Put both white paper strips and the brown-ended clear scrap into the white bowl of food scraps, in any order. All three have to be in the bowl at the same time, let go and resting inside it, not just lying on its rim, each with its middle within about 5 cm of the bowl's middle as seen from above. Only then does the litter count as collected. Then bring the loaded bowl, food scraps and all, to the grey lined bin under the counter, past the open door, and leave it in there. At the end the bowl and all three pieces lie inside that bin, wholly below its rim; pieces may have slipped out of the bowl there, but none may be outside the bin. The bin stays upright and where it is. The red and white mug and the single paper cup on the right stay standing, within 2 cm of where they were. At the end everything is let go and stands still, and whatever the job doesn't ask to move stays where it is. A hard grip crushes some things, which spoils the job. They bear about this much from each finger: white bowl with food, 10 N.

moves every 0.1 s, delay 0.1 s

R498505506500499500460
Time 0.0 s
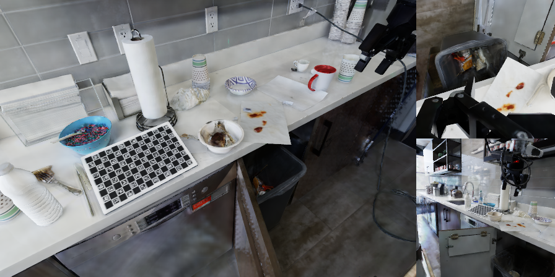C540 R601568389472596494412472462088e646486277

R497509513500498499460
R492522532501495498460
R487533550502492496460
R482543564503488494468
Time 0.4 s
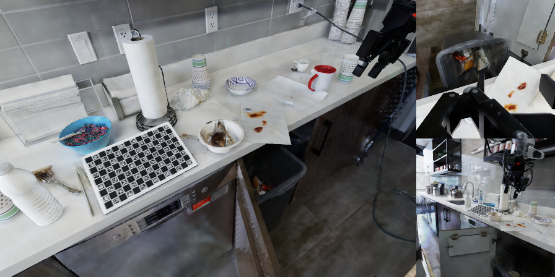C540 R600571392473596495412473460062e644486281

R479550573503485493477
R478552577503483492486
R478552579503481492500
R479552580504481491500
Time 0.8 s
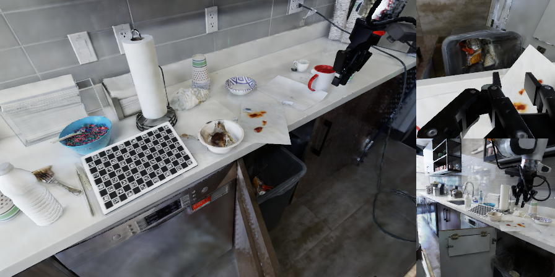C540 R595585410481598495417481448034e633488300

R479551580504480491500
R478552579504481491500
R478552578504481491500
R479554577504482492500
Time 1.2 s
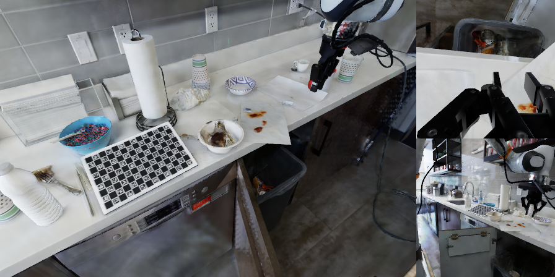C540 R590600430491600496426491433034e620497321

R481555575504483492500
R485552567503487494500
R489548559503490495500
R493535544502494497500
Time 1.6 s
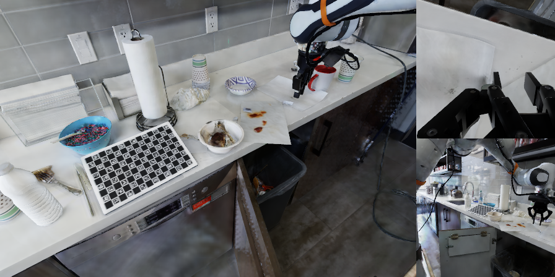C540 R583618449499600498437498422034e611513338

R496524531501496498500
R498511520501497499500
R499503512
R500498506
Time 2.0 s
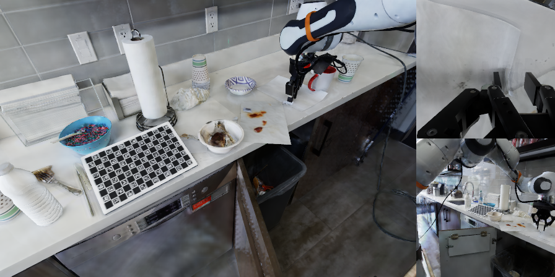C540 R582625456500600500438500421034e608522344

R500497503
R501498501
hold
R502501499
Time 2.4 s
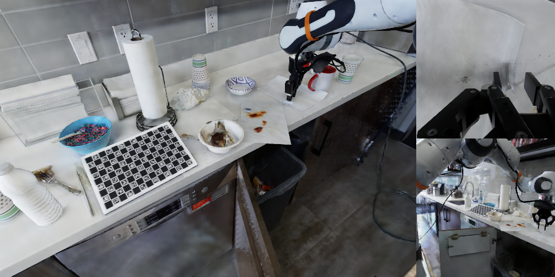C540 R581624457500600501439501421034e608522345

R502501498
hold
hold
hold
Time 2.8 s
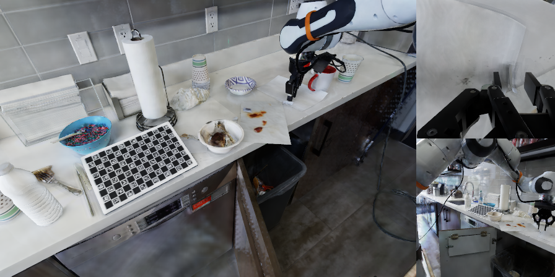C540 R582624457500600500440500420034e609523345

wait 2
R498504500500498500500
R496508500500495500500
R494515501500493500500
R493520502500491500500
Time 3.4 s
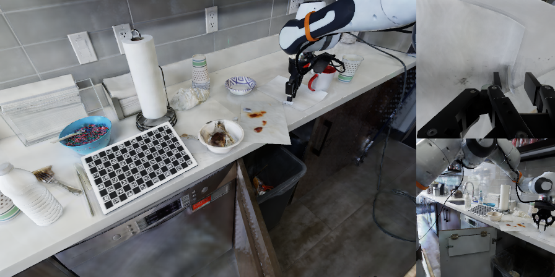C540 R581625456501600499442500418034e608523345

R495518503501493500500
R497515504502496501500
R498509506502498501500
R499504507503499501500
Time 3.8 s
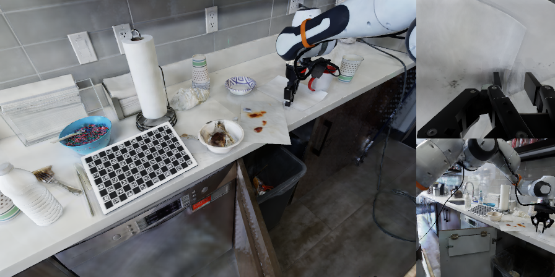C540 R580630455501600497447498415034e608525347

R499501507503500501466
R498501507503500501466
R498501506503500501469
R498501506503500501479
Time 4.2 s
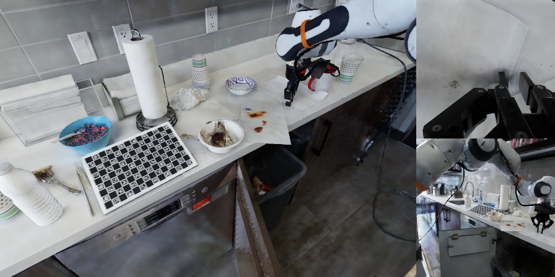C540 R580630456501600497448498415017e608526347

R499502505502500501488
R500502503
R500502501
R500502500
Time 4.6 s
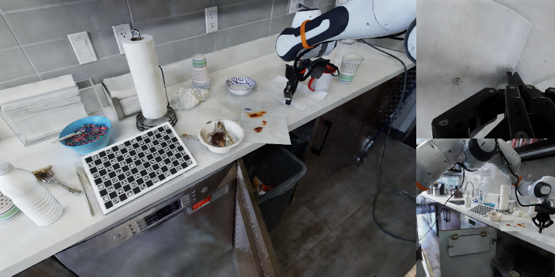C540 R580630457500600499448500415003e608526347

R500502499
R500502499
R500502498
R500502498
R497495497
R495489495
R481477484500501500498
R468465473500502500498
R454457460500507500498
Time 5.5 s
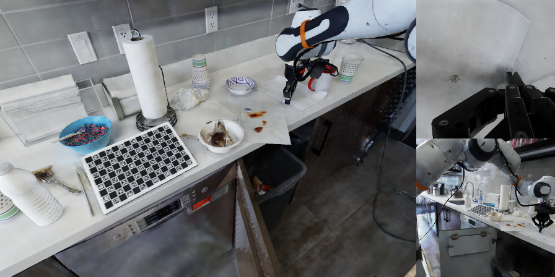C540 R578629457500600500448500414003e607525346

R448454449499512499498
R448457441498516499498
R452462437498519498498
R455467436497522497498
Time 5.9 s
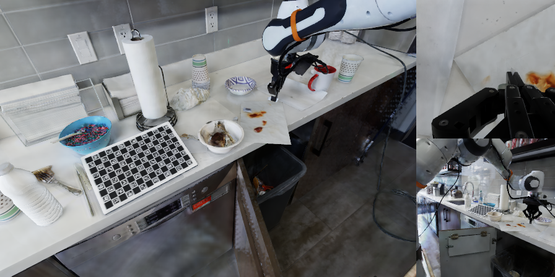C540 R556619445497600502439500420003e602518338

R458470437498524497498
R458472438498525497498
R459474439498525497498
R458476440498526497498
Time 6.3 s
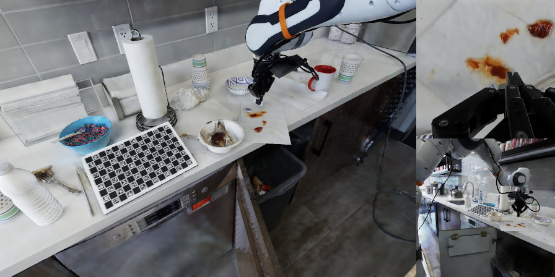C540 R541614432497600501426499433003e599513330

R458478441498526497498
R458482441498525496498
R458484442498523496498
R459489444498521496498
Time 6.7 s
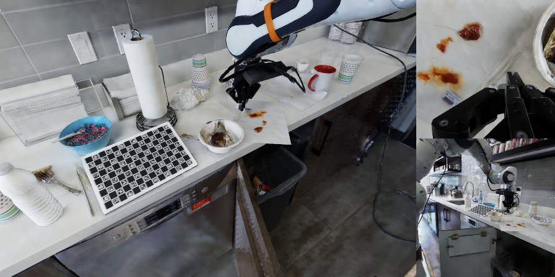C540 R521610414497600501411498454003e594510322

R460493446498520496498
R468501454499515496498
R475509462499512496498
R488512476499508496498
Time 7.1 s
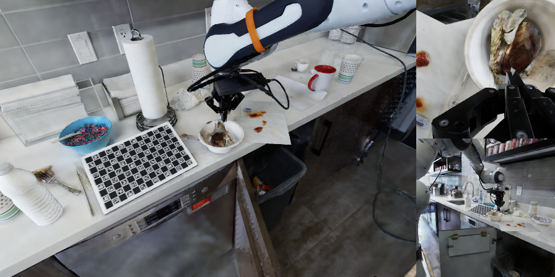C540 R508611401497600500406497466002e590510318

R498512488500506497498
R504506496500504497498
R505500500501503498498
R505496500501503499498
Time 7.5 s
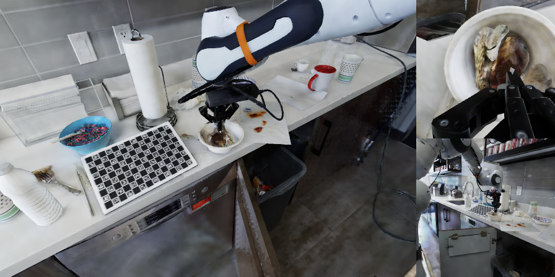C540 R505616396499600499405499469002e587512317

R505494500501503499498
R505494500501503499498
R505494500501503499498
R505494500501503499498
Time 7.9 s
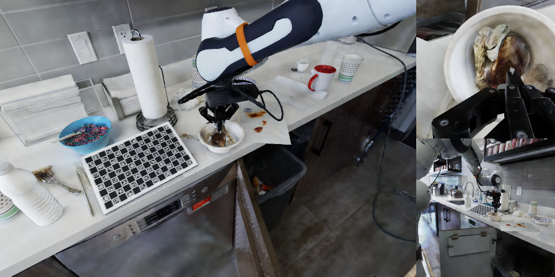C540 R505615396499600499405499470002e587512317

R504494499
R503495498
R503496497
R503498496
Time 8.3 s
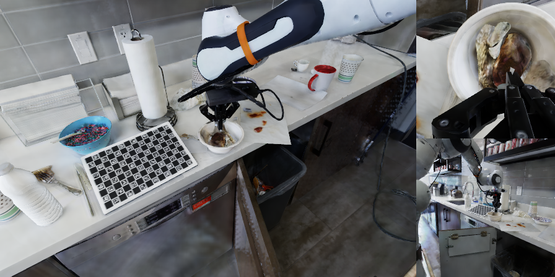C540 R505614397499600500404500472002e587512317

R502500496
R502500497
R501501498
hold
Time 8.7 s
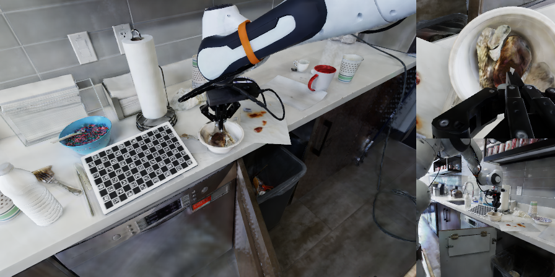C540 R506614396500600500404500472002e588511316

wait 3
R498503501
R496507501
R494515502
R492522502
R491523503500500500532
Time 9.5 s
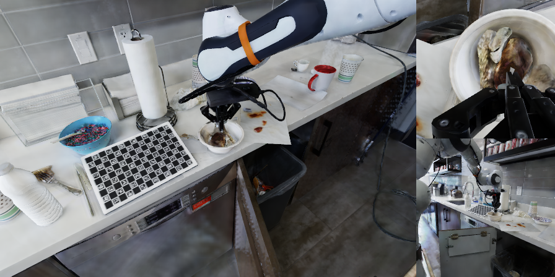C540 R506615396500600500404500472002e588511316

R490522504500500500532
R490516505501500501529
R490510506501500502520
R490499507501500502511
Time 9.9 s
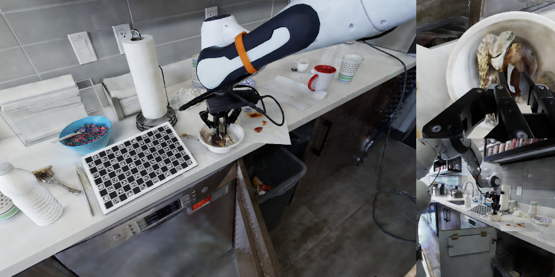C540 R506619395502600499404502472031e586512317

R492491507
R500477517500503501500
R509463527500506499500
R523461541500513497500
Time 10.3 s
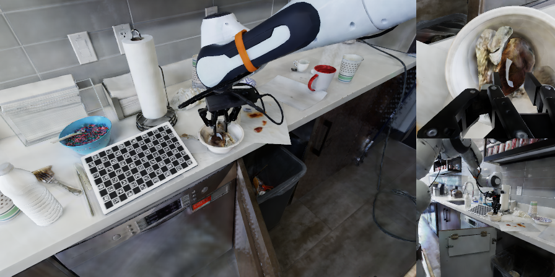C540 R506617397501600501404501473034e587512317

R532464551499518495500
R538480557499521493500
R539496560499523492500
R531523554499523492500
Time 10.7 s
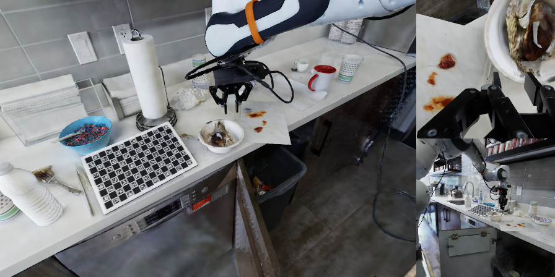C540 R517605410505600500401505490034e589513320

R522545546499522492500
R505557527499517493500
R492560510499512495500
R484546501499507497500
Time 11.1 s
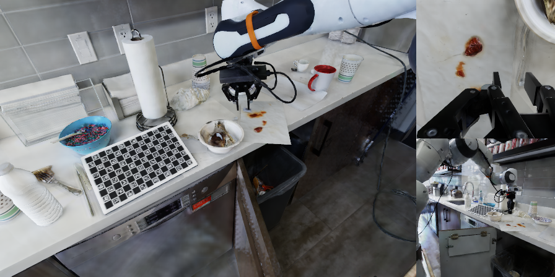C540 R528614422513599499402513512034e587520327

R481531499500503500500
R483516503
R486508505
R488505507
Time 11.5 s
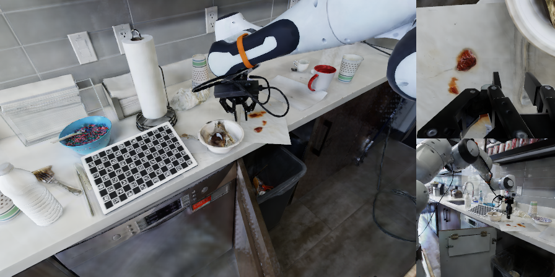C540 R526623420516599498403516516034e584524328

R489505507
R489506506
R490507506
R490507505
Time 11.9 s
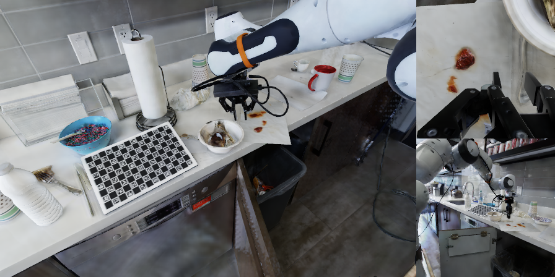C540 R525623421516599498402516516034e584525328

R493507504
R496505504
R498502502
hold
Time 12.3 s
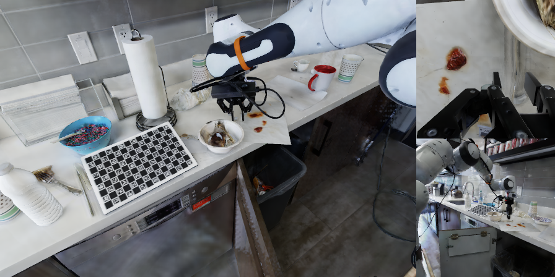C540 R523625422514599498402514516034e583527329

R500498499
R500498498
R501499498
R501499497
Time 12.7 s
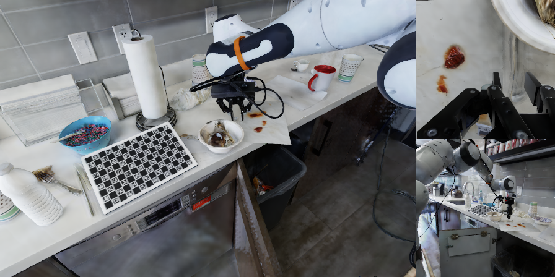C540 R523625422514599498402514517034e583527330

R501499497
R501499497
R501499497
R501499497
R499503497
R498506497
R497512498
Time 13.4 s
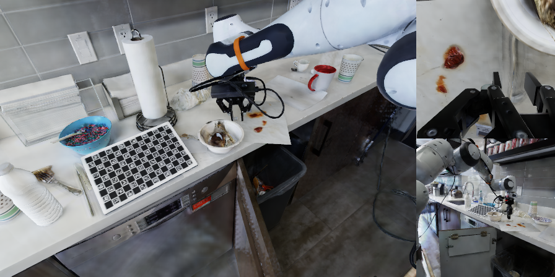C540 R523625422514599498402514516034e583528330

R497518499
R498519500
R499517502
R499512504
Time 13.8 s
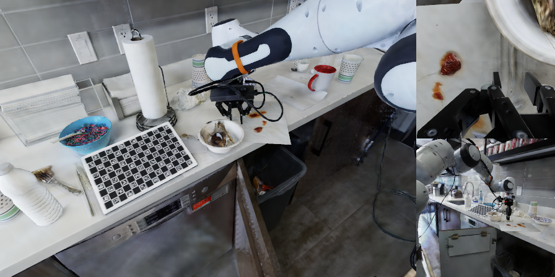C540 R522628421514599497402514515034e582529330

R499507504
R498504504501501500466
R498503504501501500466
R498503504501501500469
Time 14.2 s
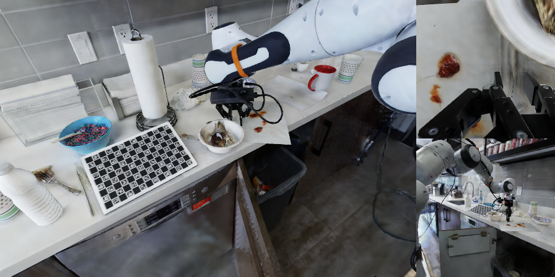C540 R522630421514599497402515515026e582529330

R498503504501501500478
R498503504501501500488
R498503503
R498503503
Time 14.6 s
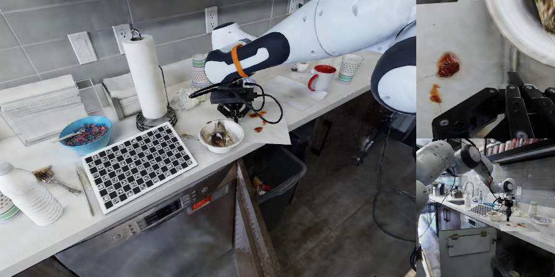C540 R522630421514599497402515515002e582530330

R499503502
R499503501
R500503500
R500503500
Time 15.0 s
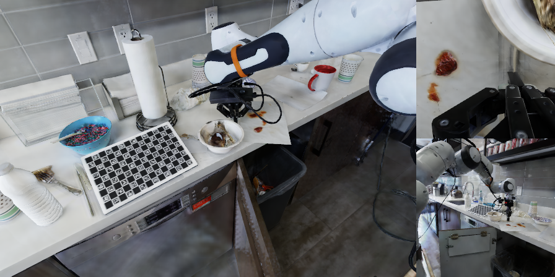C540 R522630422514599498402514516002e582530330

R501503499
R501503499
R504500505
R507496510
R517485525500497500498
R525474538500494500498
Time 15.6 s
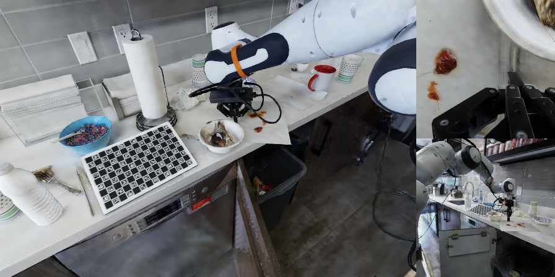C540 R522630423514599498402514517002e582531331

R529457543499486500498
R528442542498480499498
R508438513498473498498
R488440485499469497498
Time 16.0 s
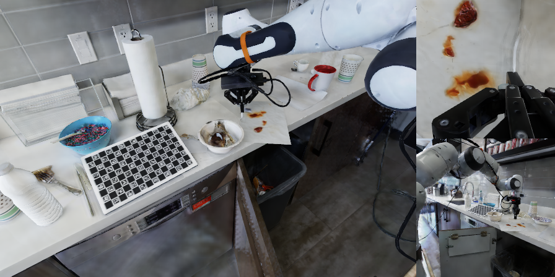C540 R529621436512599500401512506002e585532336

R471454456499466496498
R464464437499464496498
R466475427499464495498
R472483426499465496498
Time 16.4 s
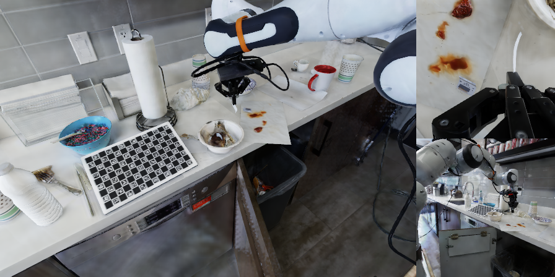C540 R517611428511599504404511476002e584528332

R477491428500467497498
R480497431500470497498
R487502439500476497498
R491504447500482498498
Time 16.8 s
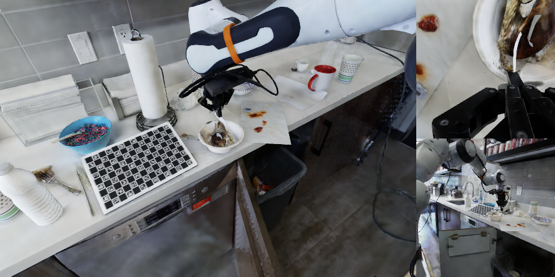C540 R503613406510599507416512447002e582521322

R500502462501488498498
R507498475501492498498
R513492487501494498498
R516489492501496498498
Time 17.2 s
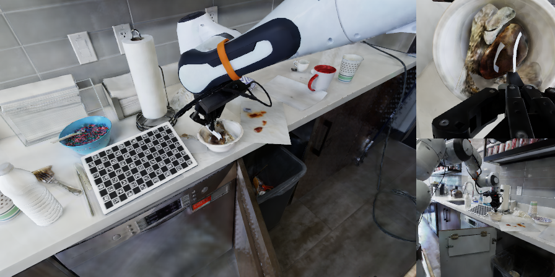C540 R499617398510599507420512441002e581519318

R516488494501496498498
R515487494501496498498
R514487495501496498498
R513486495502496498498
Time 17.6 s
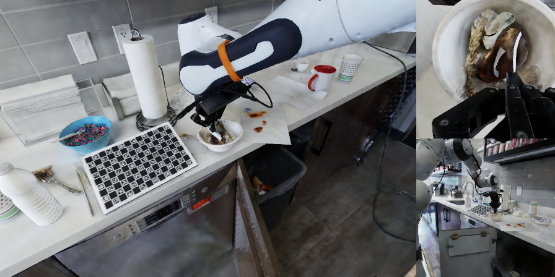C540 R500617398510599507421512441002e582518318

R512487495501497499498
R509491494
R507495495
R504500497
